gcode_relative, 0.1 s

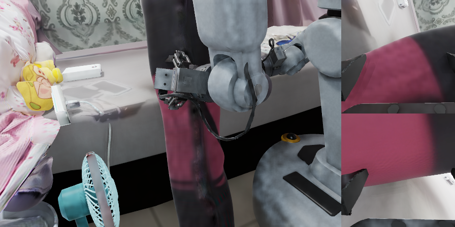R 202 362 40, 24 96 -13, 70 -8 71, 98. L 145 525 101, 96 8 -26, 27 -30 91, 98. Camera -463 773 353, 81 -35 -48, -42 -91 -6

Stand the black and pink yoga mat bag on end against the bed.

T1 G91 G1 X-3.3 Y0.8 Z-4.7 A0.1 B-2.2 C0.7 S98.4
T2 G91 G1 X-7.0 Y1.1 Z-7.2 A-0.4 B-2.1 C0.0 S98.4
